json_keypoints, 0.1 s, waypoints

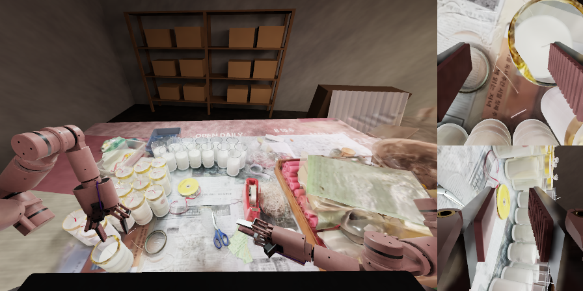R 298 -79 177, 50 80 -32, 27 21 94, 23. L 271 335 188, -31 -12 -94, -37 93 0, 55. Base. Camera 53 2 703, 80 0 -60, 0 -100 0
{"right": {"points": [238.2, -175.6, 215.7, 292.4, -83.6, 156.8, 304.0, -74.6, 197.3]}, "left": {"points": [308.2, 350.0, 301.0, 256.9, 369.9, 187.9, 284.2, 300.2, 188.1]}, "base": [0.0, 0.0, 0.000]}

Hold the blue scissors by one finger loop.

{"right": {"points": [238.9, -175.3, 215.0, 293.4, -83.4, 156.3, 305.1, -74.7, 196.2]}, "left": {"points": [323.0, 321.2, 281.8, 263.1, 333.7, 171.8, 305.2, 270.9, 167.8]}, "base": [0.0, 0.0, -0.001]}
